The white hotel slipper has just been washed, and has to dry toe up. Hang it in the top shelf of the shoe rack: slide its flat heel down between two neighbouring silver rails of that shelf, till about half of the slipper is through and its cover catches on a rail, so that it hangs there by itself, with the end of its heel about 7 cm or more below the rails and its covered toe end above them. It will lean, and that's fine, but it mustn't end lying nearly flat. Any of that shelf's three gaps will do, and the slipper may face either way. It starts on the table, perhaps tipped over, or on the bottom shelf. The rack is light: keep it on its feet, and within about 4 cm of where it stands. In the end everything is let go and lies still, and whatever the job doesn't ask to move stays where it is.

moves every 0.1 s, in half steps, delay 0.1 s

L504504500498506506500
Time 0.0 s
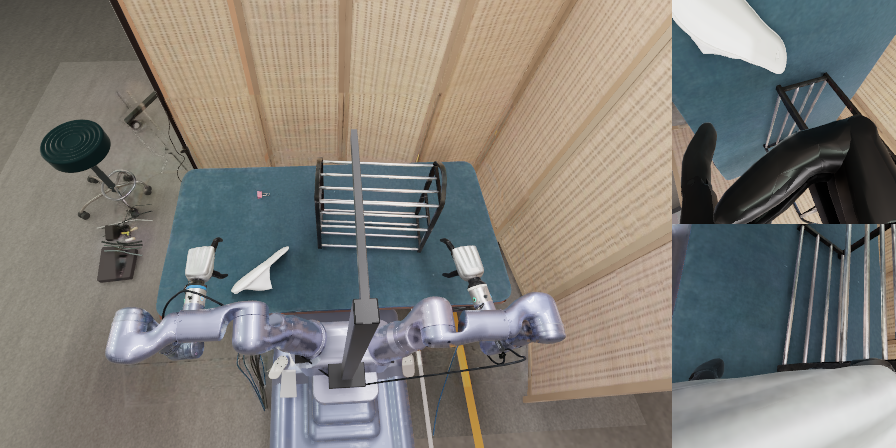C560 R592768370443572540490446584105e624704300 L406760365556569546485454588103e388689292

L508508498497510512500
L514514497497518518500
L518520497495524524500
L522526497492532532500
L526528496492538534500
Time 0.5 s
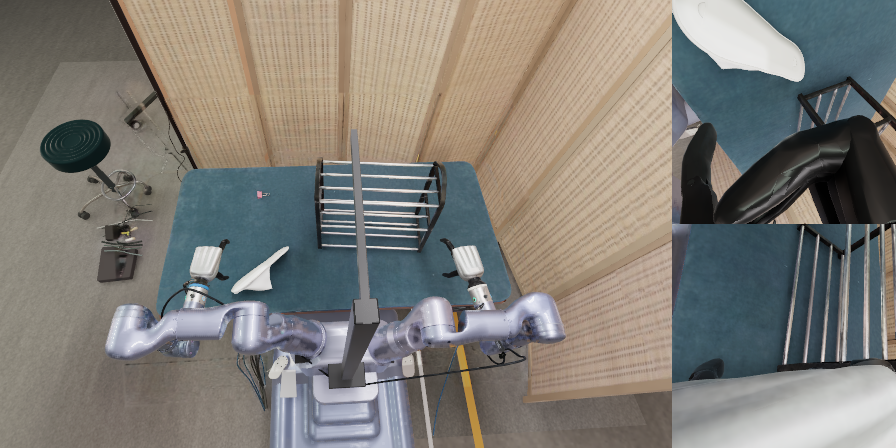C560 R592768370443572540490446584105e624704300 L409764364550579535505457590103e388688294

L526530494492540536500
L524530493492538538500
L523530491494540536500
L523530491494540536500
L521530489494540536500
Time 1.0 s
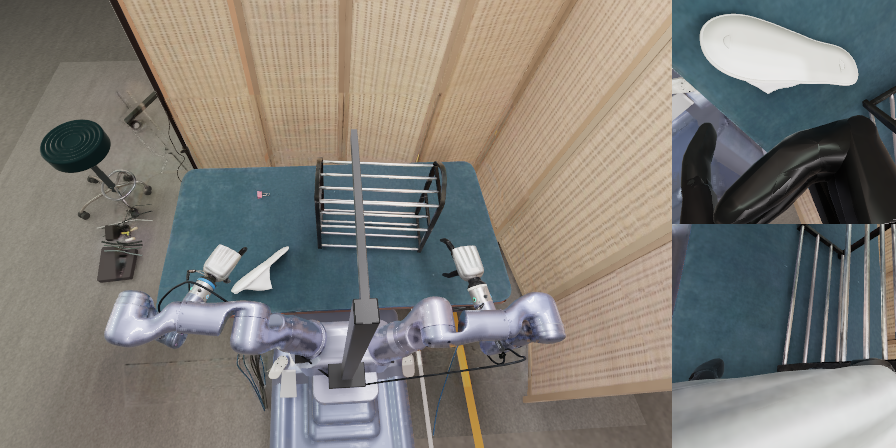C560 R592768370443572540490446584105e624704300 L416771363530594516548471583103e389684301

L521530489494540534500
L515532489494540534500
L515532489496542534500
L513530487496542534500
L511530485496542534500
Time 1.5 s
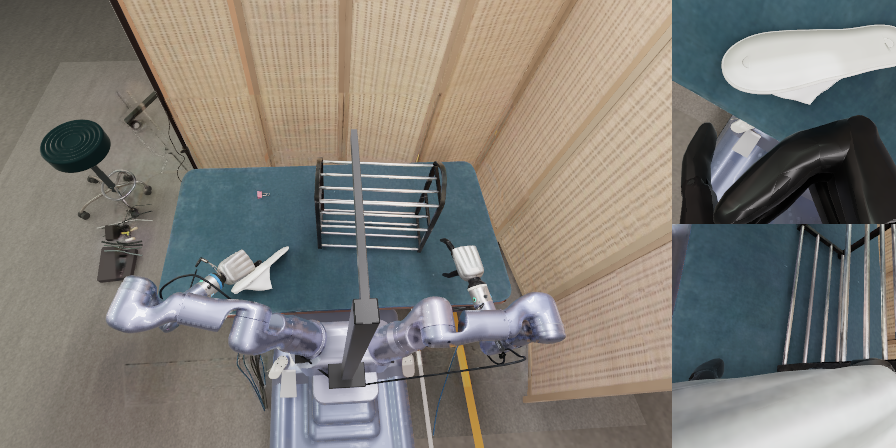C560 R592768370443572540490446584105e624704300 L420779360503600505580494559103e391680308

L507530484496542534500
L507530484496542534500
L505530486498544532500
L507528484498544532500
L503528484498544532500
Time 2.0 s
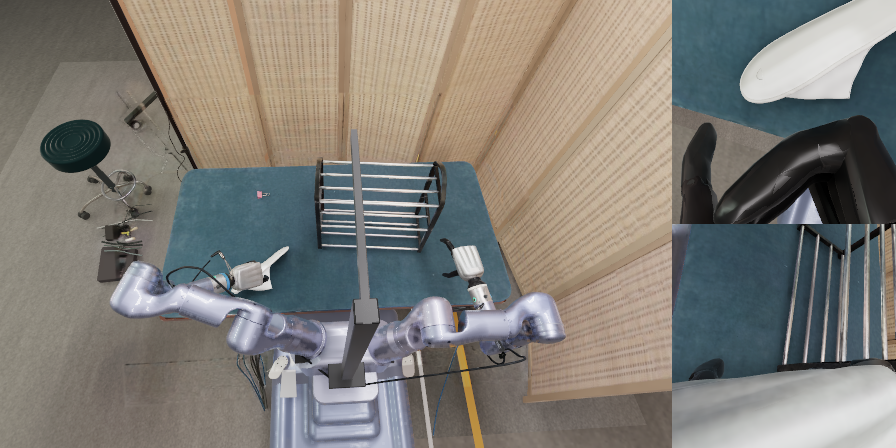C560 R592768370443572540490446584105e624704300 L423787356476597507595522524103e394677315

L503528482498544530500
L499528484498544530500
L501526482498544530500
L499524484500546530500
L497524486500546530500
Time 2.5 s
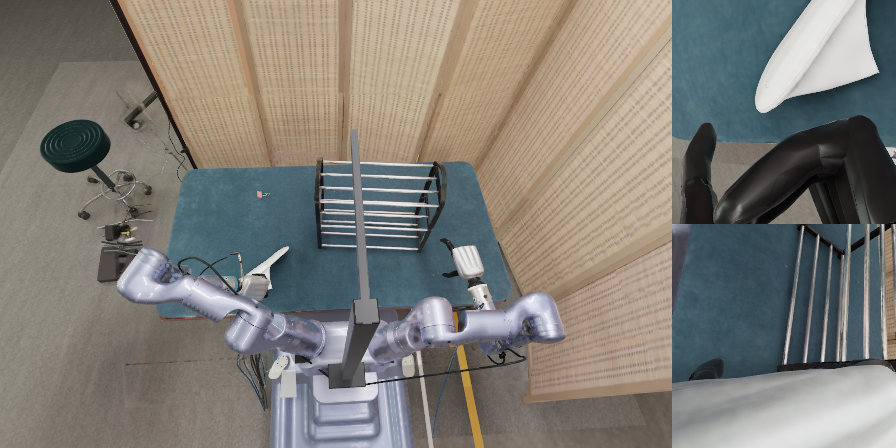C560 R592768370443572540490446584105e624704300 L423793352456587521587547487103e398674322

L495522488500546528500
L495520488500546528500
L495516490500542526500
L496514494501536522500
L496510498501528516500
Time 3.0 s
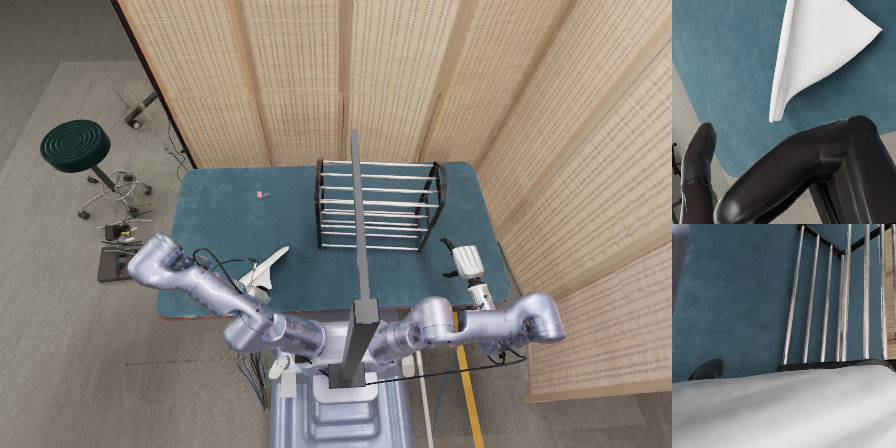C560 R592768370443572540490446584105e624704300 L422798350448575540562566457103e403673330

L496508498501524514500
L498504498501516510500e521498525
L500502498500510504500e519498521
L498502498
hold
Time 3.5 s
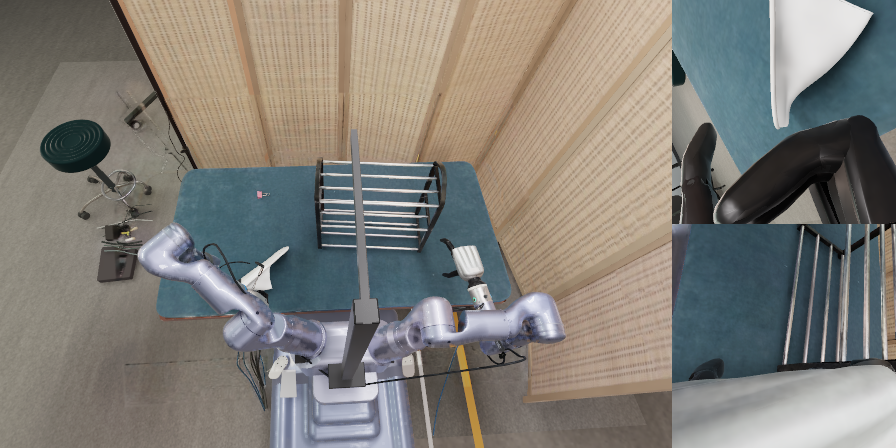C560 R592768370443572540490446584105e624704300 L421800349449570549548571449103e407673335

hold
hold
L483518513500500502461
L470532524500500502461
L475528521500498502488
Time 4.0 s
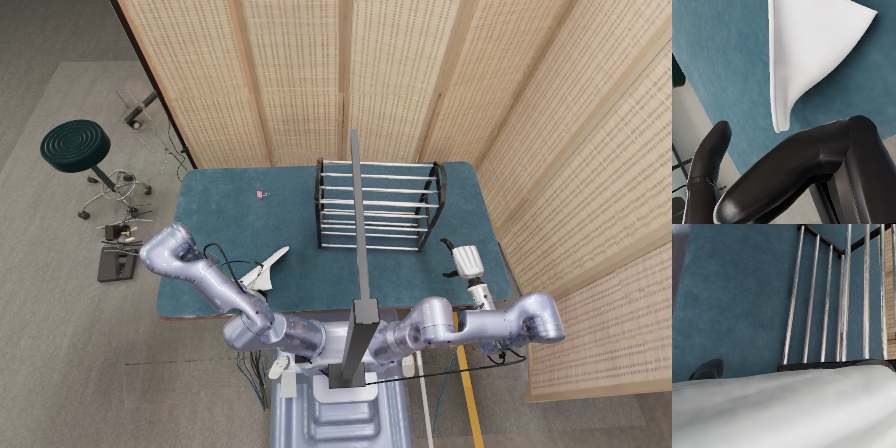C560 R592768370443572540490446584105e624704300 L419802351448570550548572449072e407674337

L483524513
L485522513
L487520515
L491516511
L494512508
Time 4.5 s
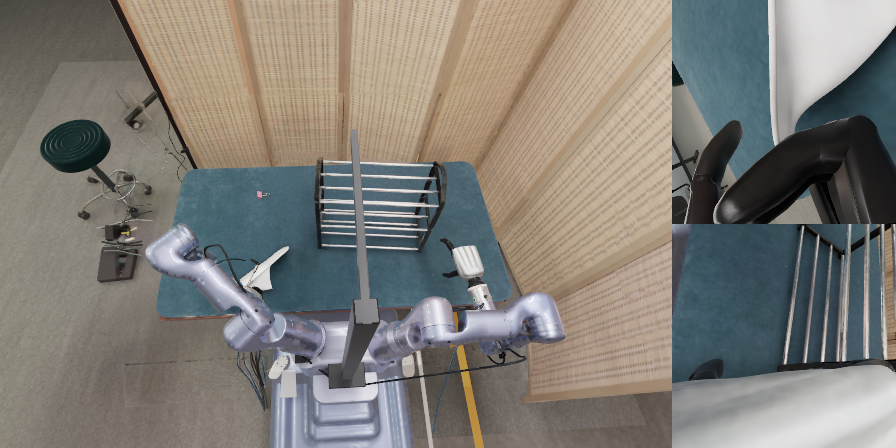C560 R592768370443572540490446584105e624704300 L414808355447570549547572449063e407681340

L494510506500500498487
L496510506500500498487
L494510508500500500494e507512512
L496510508e507512512
L494508504
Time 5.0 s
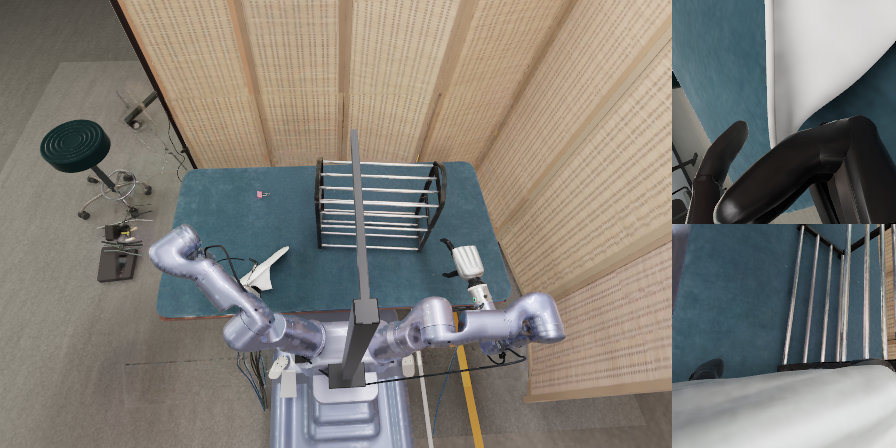C560 R592768370443572540490446584105e624704300 L413810357448570549548572449053e407684341

L498504502500500500460
L500502500500500500460
L502500500500500500478
L502500500500500500484
L502500500500500500485
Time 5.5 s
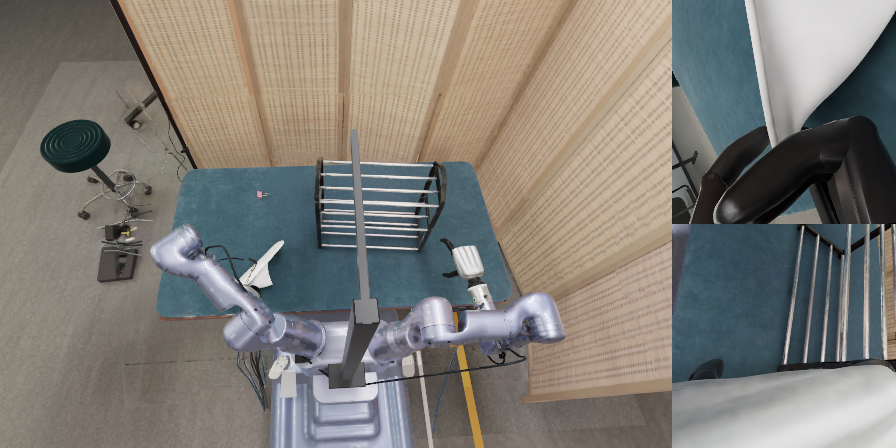C560 R592768370443572540490446584105e624704300 L412811358448570549548572449019e407684341

L500500500500500500485
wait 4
L500474500498500498490
L498448500498498496490
L506416504499490490490
L517396509499480484490
L515434509501488488490
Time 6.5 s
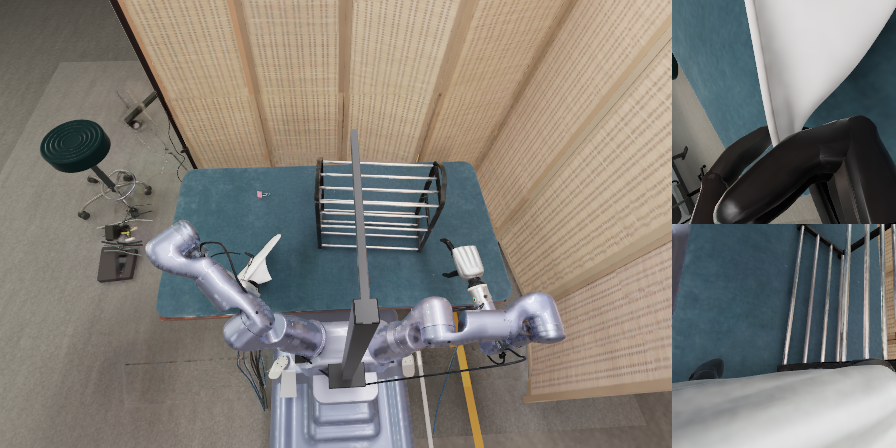C560 R592768370443572540490446584105e624704300 L413799358449573545554568451019e409676339

L504480502
hold
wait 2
L508478502498492496490
L518458507499486490490
L533436516501480482490
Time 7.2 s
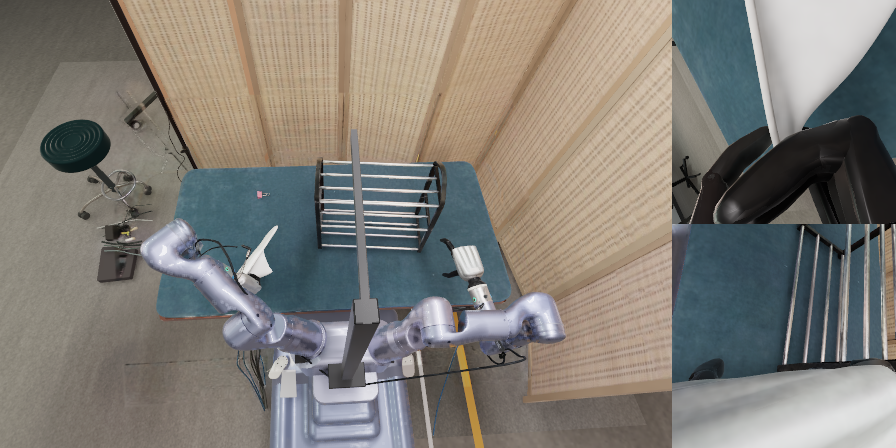C560 R592768370443572540490446584105e624704300 L416790359450576541561565455019e410668335

L541424519501474476490
L549422523502472474490
L551424523502472474490
L553426525502474472490
L552426527502474472490
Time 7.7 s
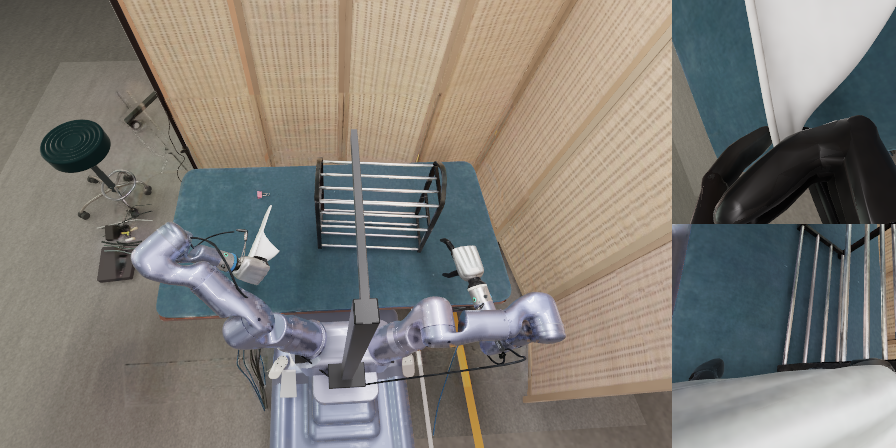C560 R592768370443572540490446584105e624704300 L427772364459586530583549472019e412658327

L554426529502474472490
L556424529504476470490
L556424531504478470490
L556424531502478470490
L558422534504478468490
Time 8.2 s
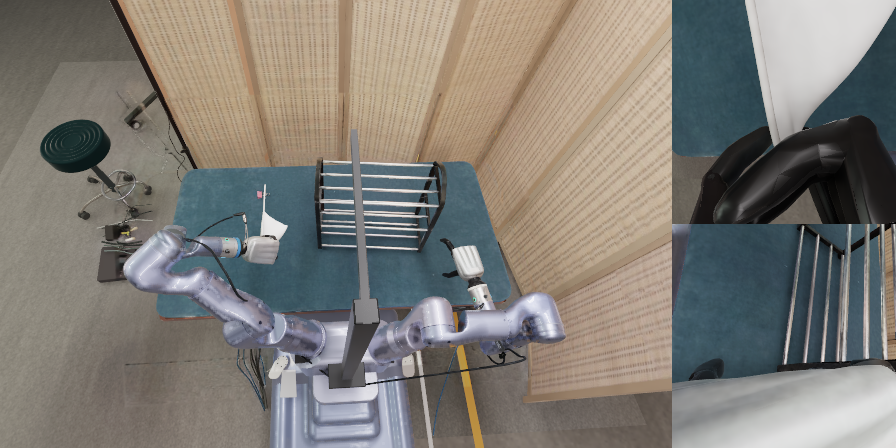C560 R592768370443572540490446584105e624704300 L440753371476594523596526494019e414652319

L558420534504478468490
L556420533502480468490
L556420535504482466490
L556420535504482466490
L556420535502482466490
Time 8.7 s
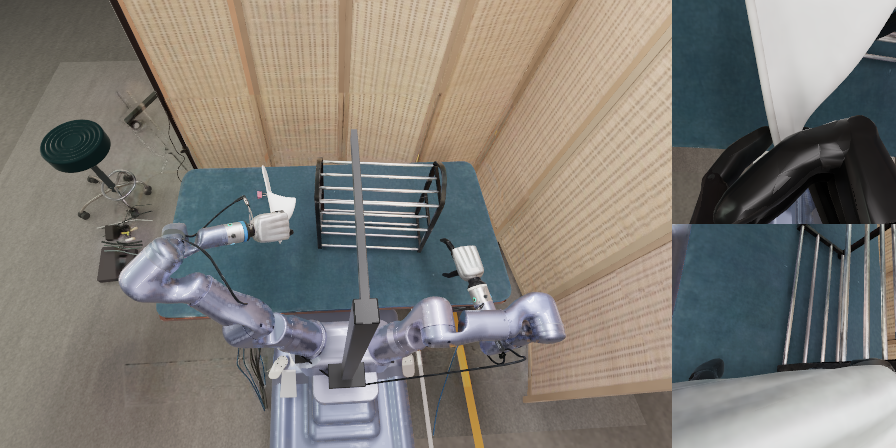C560 R592768370443572540490446584105e624704300 L455733379500598522599497513019e415649313

L556418535500484466490
L554420535500484464490
L552422535500486464490
L552424533498486464490
L552426531498488464490
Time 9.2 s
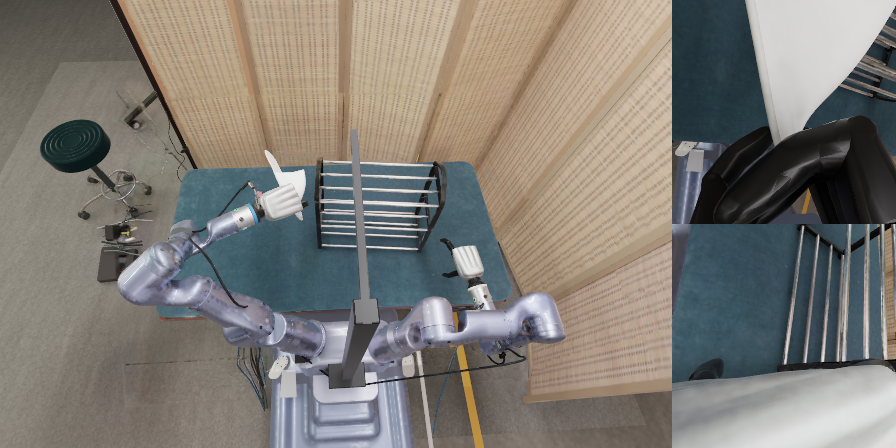C560 R592768370443572540490446584105e624704300 L469713388528593523590466526019e416648311

L552428529496490464490
L552434527492492463490
L555438525490494463490
L553444523490494463490
L553448521488496463490
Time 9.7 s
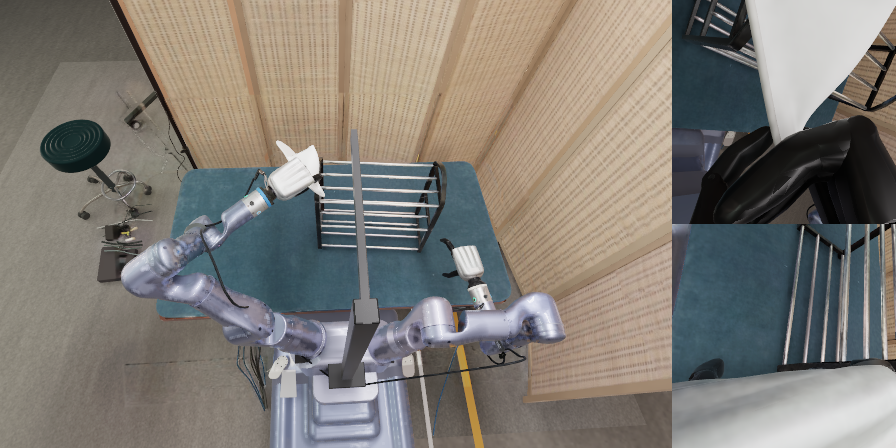C560 R592768370443572540490446584105e624704300 L482696395555581522572441536019e417648313

L551454517484498465490
L551458515484498465490
L549464515482498465490
L549468513480500465490
L547472511480502467490
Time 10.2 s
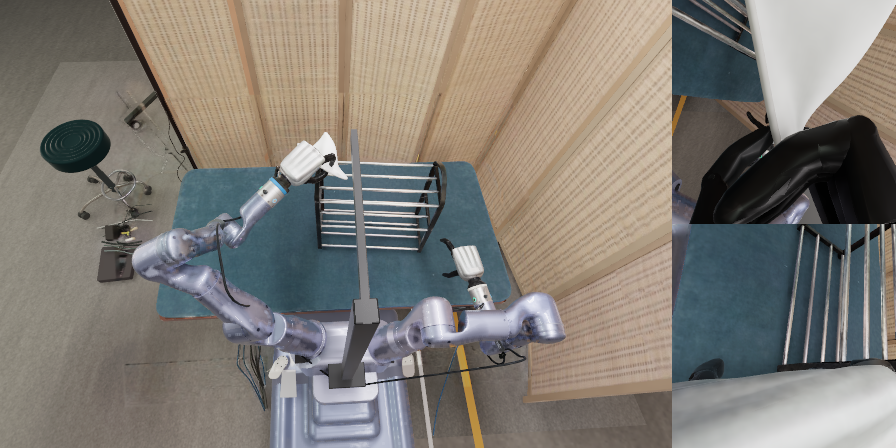C560 R592768370443572540490446584105e624704300 L495685399578562513550427547019e420649320

L548474509478502469490
L546478509478502469490
L546482509476504470490e508512533
L544488509474504470490e510512531
L542488509474502470490
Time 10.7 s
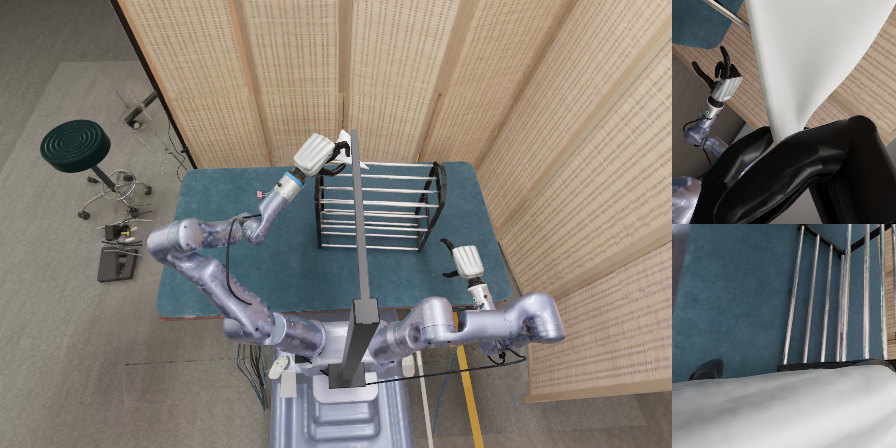C560 R592768370443572540490446584105e624704300 L507679401592539501531427561019e423651328

L540492508474500472490
L540492506474502472490
L524496503483502483490
L520496503487500487490
L522496505483500485490
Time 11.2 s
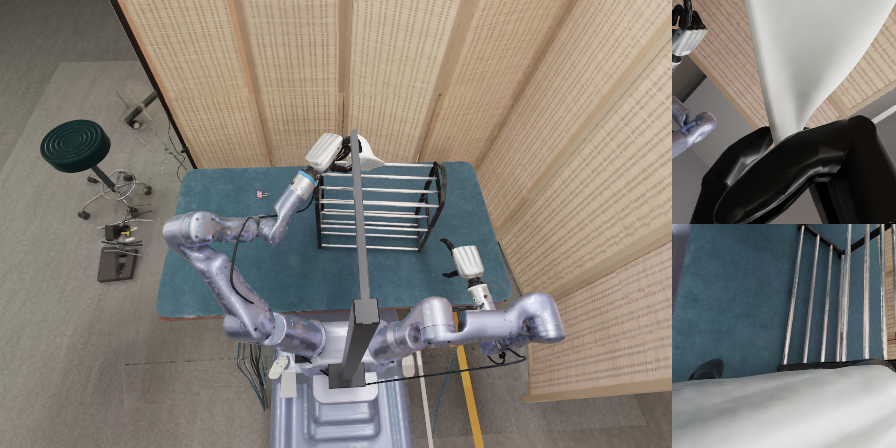C560 R592768370443572540490446584105e624704300 L515678403598518494517436575019e427652334

L524498503483500485490
L514498503491500491490
L512498501492500492490
L514498501489500489490
L516498501487500489490
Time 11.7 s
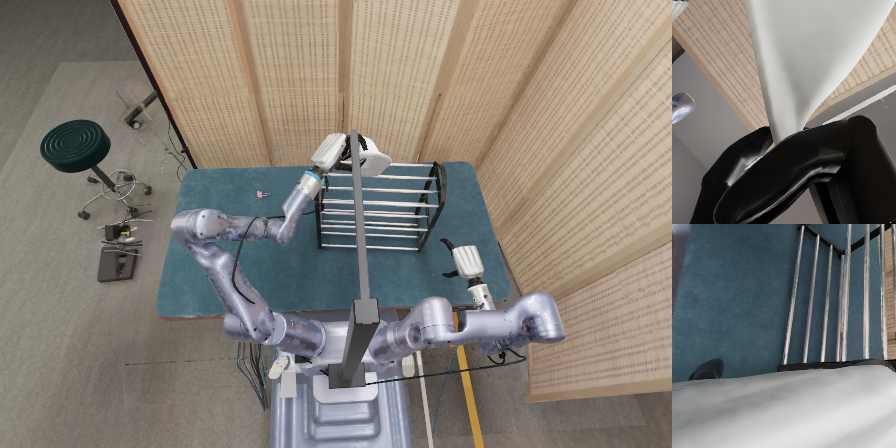C560 R592768370443572540490446584105e624704300 L519677404599508493510443582019e430652336

L516498501489500491490
L516498501489500489490
L512500501492500494490
L504500500
hold
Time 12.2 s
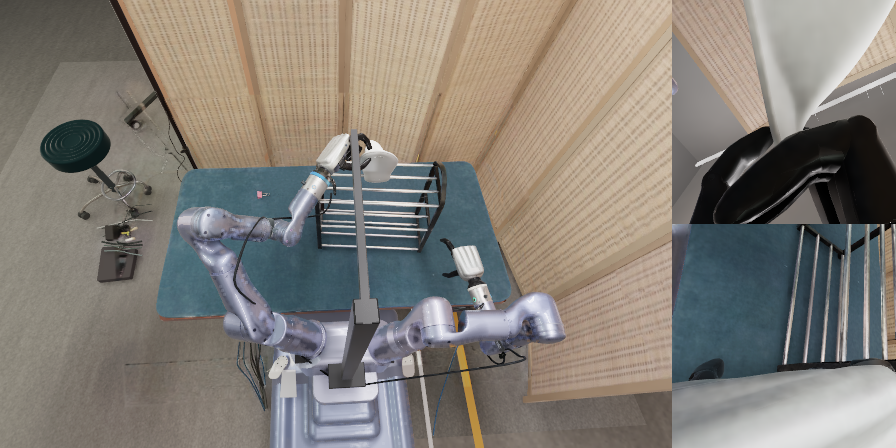C560 R592768370443572540490446584105e624704300 L522677404600500493506450586019e433653337

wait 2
L502512504502496500490
L500524508504494502490
L503552510506496502490
L505566510510496501490
L506554508506498500490
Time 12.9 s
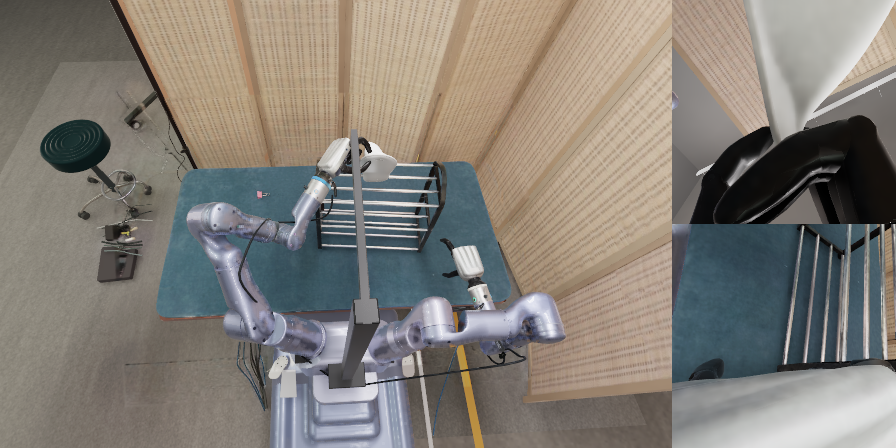C560 R592768370443572540490446584105e624704300 L523684406600501496504446584019e436657343

L506550506508500500490
L505560510512500499490
L506556506506500500490
L506552506510500501490
L507560510516500499490
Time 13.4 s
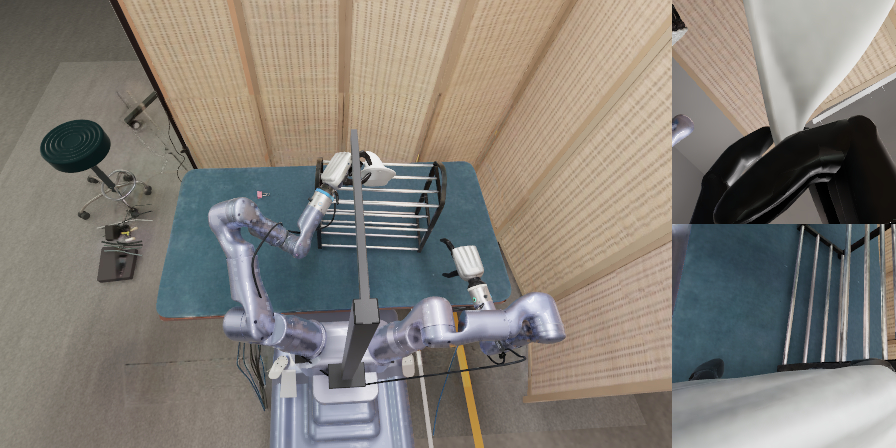C560 R592768370443572540490446584105e624704300 L524697408600502496504440580019e442672354

L506558506510500501490
L506550506510500499490
L506550508512500499490
L506556506510500501490
L502528502508500500490e502542506
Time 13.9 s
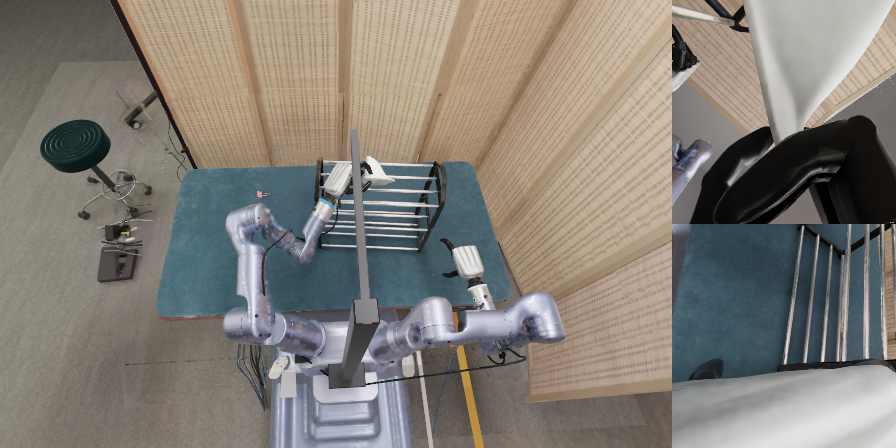C560 R592768370443572540490446584105e624704300 L526711410600502497503432573019e447689361

L502524502e498534504
L504524506502500498490
L506528504
L504522502502502500490
L502518502
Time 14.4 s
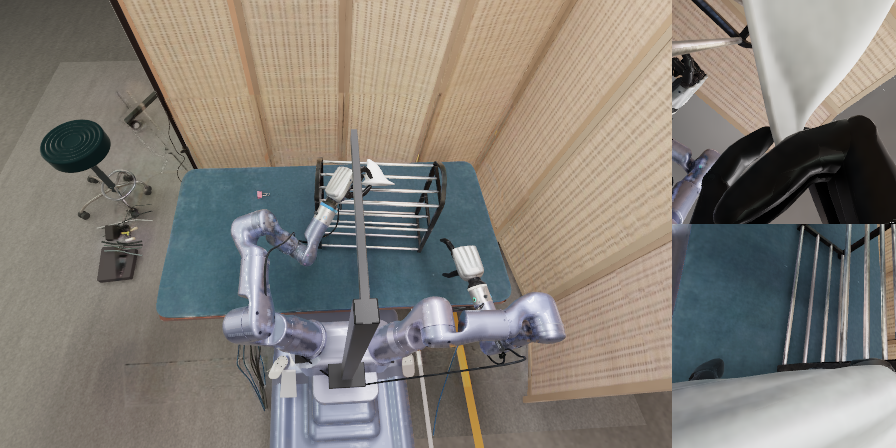C560 R592768370443572540490446584105e624704300 L527717411600501497503430571019e448697362

L502516504
L502516502502500500490
L502518502
L502516502
L500510500
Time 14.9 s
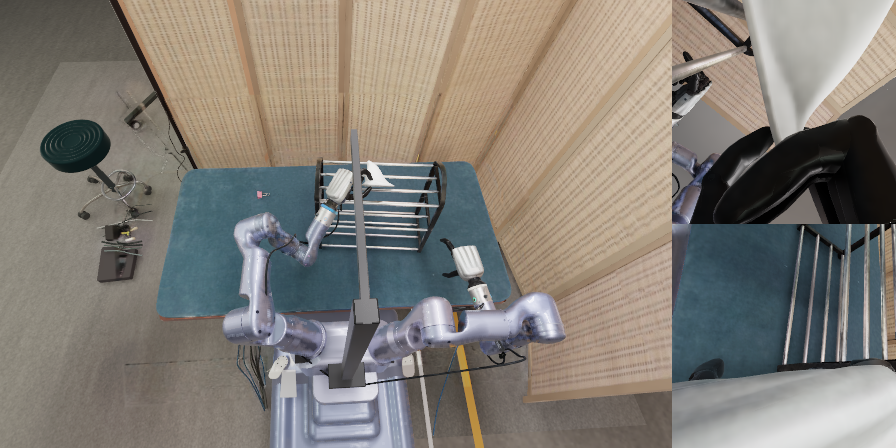C560 R592768370443572540490446584105e624704300 L527721412600501497503428570019e449701362

L500506498
hold
hold
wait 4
L500500500500500500540
L500500500500500500540
